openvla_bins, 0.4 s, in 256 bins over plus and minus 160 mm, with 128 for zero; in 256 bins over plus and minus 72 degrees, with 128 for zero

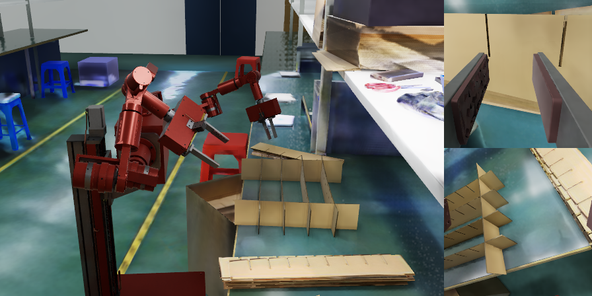R -8 10 1333, 78 56 27, -28 70 -66, 94. L 243 -58 2252, 34 94 9, -74 21 64, 29. Base. Head 0 35. Camera 821, 0 -94 -34

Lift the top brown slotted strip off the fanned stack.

128 128 128 128 128 128 255 129 132 130 128 128 128 76 128 128 128 128 128
